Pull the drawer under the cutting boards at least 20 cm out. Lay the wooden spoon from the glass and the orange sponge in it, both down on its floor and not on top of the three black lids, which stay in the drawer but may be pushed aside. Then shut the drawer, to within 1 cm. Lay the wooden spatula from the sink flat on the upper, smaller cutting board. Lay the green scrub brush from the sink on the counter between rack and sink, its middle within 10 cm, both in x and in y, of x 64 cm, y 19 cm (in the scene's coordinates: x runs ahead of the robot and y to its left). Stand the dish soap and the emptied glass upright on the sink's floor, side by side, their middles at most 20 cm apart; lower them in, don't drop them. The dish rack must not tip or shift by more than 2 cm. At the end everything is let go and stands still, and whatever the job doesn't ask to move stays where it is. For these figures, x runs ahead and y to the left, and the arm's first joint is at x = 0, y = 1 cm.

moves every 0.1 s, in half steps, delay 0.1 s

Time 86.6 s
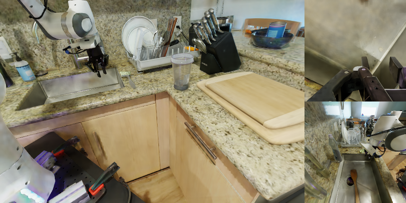C532 R418582446501599511558490581040e407451342

R412548520495448499507
R412546529496446498500
R412544536497446499506
R410542540497448499500
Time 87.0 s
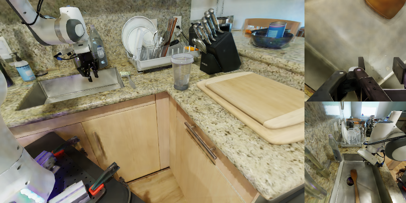C532 R405588446500600508536492593047e405454346

R410542540497448499506
R409542538497448499500
R408544536496448500506
R407546535495448499500
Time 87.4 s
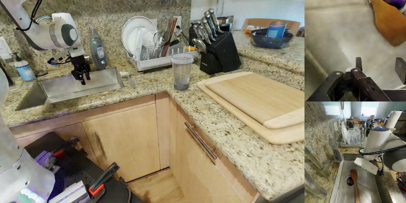C532 R391593449500600507514493599053e402457351

R408548534493448500500
R409552531493446500500
R411556530493446500500
R415562529493448500500
